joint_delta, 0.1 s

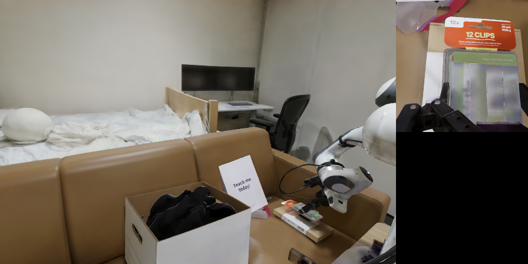R joints -78 74 27 -96 55 172 55, 413 -466 103, 55 5 -83, 1 -100 -5, 81. Camera 0 465 736, 80 -53 -27, -54 -84 3

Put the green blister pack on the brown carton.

R494515511513511518481460
